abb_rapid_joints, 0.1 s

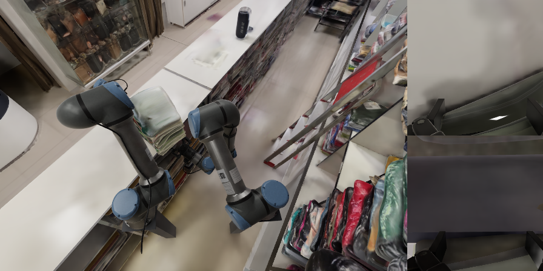R joints 114 -27 123 -116 62 9, 439 162 274, 57 76 31, -80 60 1, 87. L joints -61 -126 -91 -73 63 -1, 627 363 332, -5 -55 -84, 57 -70 43, 87. Camera -197 1 1326, 53 -3 -85, -7 -100 0
T_ROB_R: MoveAbsJ [113.7,-27.2,123.1,-116.0,62.5,9.2], vmax, fine, tool0;
T_ROB_R: g_MoveTo 87.5;
T_ROB_L: MoveAbsJ [-61.3,-126.1,-90.9,-72.7,63.2,-1.4], vmax, fine, tool0;
T_ROB_L: g_MoveTo 87.5;

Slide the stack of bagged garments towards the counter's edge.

T_ROB_R: MoveAbsJ [113.7,-27.5,122.8,-115.6,62.6,9.1], vmax, fine, tool0;
T_ROB_R: g_MoveTo 87.6;
T_ROB_L: MoveAbsJ [-60.7,-123.7,-94.9,-70.2,62.7,-3.4], vmax, fine, tool0;
